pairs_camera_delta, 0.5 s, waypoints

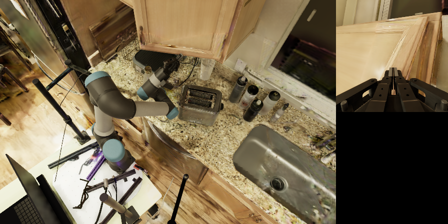R 62 -283 1194, 70 -65 -29, 48 12 87, 1. Camera 1435, 0 -46 -89

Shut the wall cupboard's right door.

position x=+4 y=-36 z=+15 rotation rx=-3.7 ry=-5.8 rz=+0.8 grip=-1
